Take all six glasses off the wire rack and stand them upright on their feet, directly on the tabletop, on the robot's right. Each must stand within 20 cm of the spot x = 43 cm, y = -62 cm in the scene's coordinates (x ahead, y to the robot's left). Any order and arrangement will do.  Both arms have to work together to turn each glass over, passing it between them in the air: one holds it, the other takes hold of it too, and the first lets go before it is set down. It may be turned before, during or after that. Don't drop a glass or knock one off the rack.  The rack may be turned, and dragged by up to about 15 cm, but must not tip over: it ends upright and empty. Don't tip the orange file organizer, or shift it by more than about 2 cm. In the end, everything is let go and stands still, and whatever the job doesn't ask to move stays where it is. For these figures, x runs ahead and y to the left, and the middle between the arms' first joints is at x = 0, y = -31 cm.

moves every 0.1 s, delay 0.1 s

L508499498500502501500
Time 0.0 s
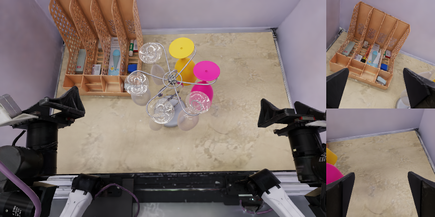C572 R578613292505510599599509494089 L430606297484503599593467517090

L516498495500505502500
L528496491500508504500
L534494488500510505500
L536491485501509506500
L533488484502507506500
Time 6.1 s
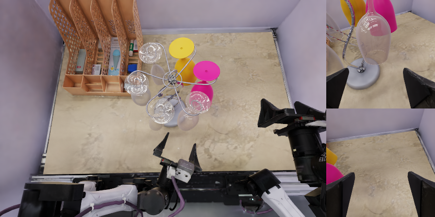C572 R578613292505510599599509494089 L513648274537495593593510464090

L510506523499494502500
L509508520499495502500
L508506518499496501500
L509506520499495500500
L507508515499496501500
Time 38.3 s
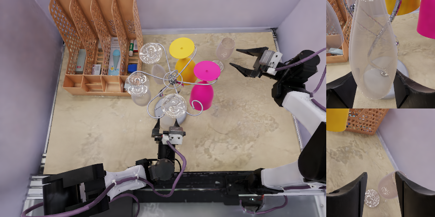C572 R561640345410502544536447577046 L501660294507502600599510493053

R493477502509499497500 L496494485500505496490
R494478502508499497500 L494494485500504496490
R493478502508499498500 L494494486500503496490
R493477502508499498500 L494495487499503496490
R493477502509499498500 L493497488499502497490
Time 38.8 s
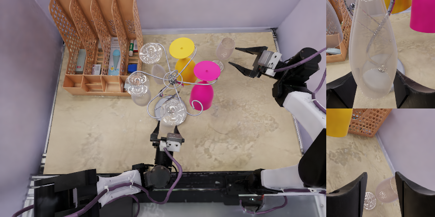C572 R559636344410503543534443575046 L501659290512501599599509488053

R494476502509499498500 L492497488499502497490
R494478502508499498500 L493498490499501497490
R496479502507499498500 L494500493
R496481503506499498500 L494500495
R497483503506500499500 L494500496
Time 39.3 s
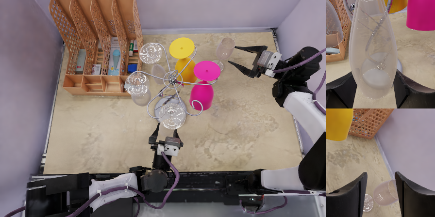C572 R558634344409502542533440573046 L501658287516502599598508484053

R497484503506500499500 L494500496
R497485503506500499500 L494499496
R497485502506499499500 L495499497
R498488502505499499500 L497499498
R500493501503500499500
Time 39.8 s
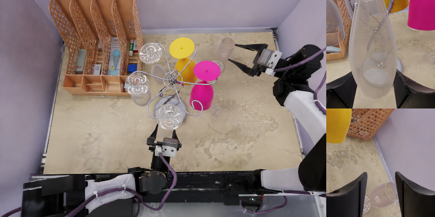C572 R557631344409502542532438572046 L500658286515502599599506485053

R500498500
hold
hold
hold
hold
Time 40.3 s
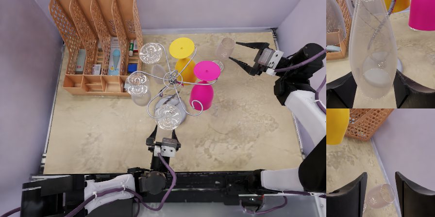C572 R557630344409501542531435570046 L499658286515502599599505485053

hold
hold
hold
hold
hold
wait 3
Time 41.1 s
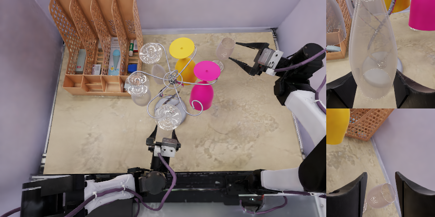C572 R557630344409502542532436570046 L499658286515502599599505485053

hold
R496494498503499499500 L497498491500503500490
R493488496505499498500 L494495483500505499490
R489482494508498497500 L493485474499509495490
R488477493510498497500 L493474472498511490490
R489475493511498496500 L495465475496513486490
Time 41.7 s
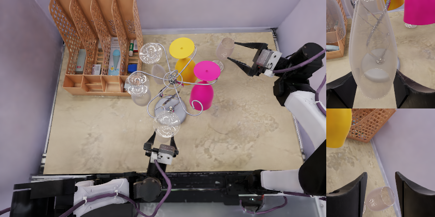C572 R555628343409502541529433568046 L498656280522502597597504478053

R490476494511498496500 L498463478495515485490
R494483497508499497500 L500480486496511492490
R493484497508499497500 L505482486495513493490
R492485497508499497500 L510480485494515493490
R490481496509498496500 L511469484492519489490
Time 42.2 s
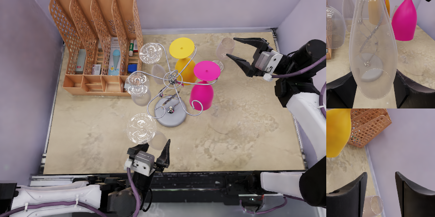C572 R551620340408500538525424561046 L495643273535500594592484465053

R489476495510498496500 L511454484490520482490
R489475494511498496500 L512455486489520482490
R489477494510498496500 L514462488488520485490
R489480494510498496500 L516468491487520487490
R489481494510499496500 L515467495486520486490
